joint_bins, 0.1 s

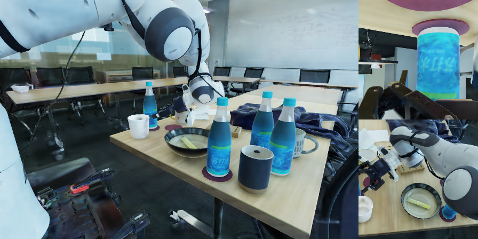R joints -7 70 34 -69 27 100 -128, 551 383 74, -58 71 -40, -77 -63 -2, 90. Camera 91 -380 325, 60 74 -30, 78 -62 0

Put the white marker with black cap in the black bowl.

127 125 127 132 126 126 130 254
